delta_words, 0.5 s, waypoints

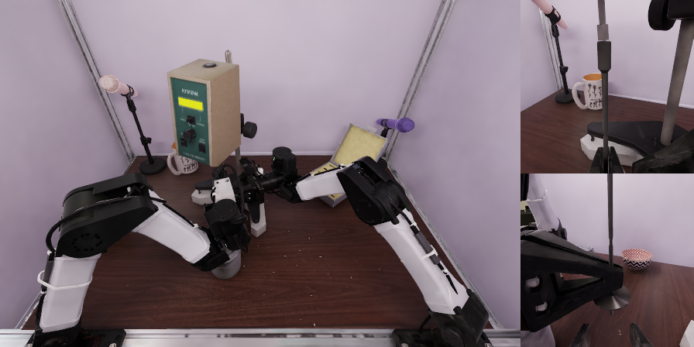R -90 497 517, -92 2 -38, -38 -3 92, 32. L -122 464 502, -38 -2 92, 92 3 38, 3. Camera 641, 0 63 77, 100 0 0

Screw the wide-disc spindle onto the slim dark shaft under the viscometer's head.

R left 20 down 8 near 6 tipnear 1 cw 1 tipright 1 close 1 L right 4 tipaway 1 cw 2 tipright 2 close 3
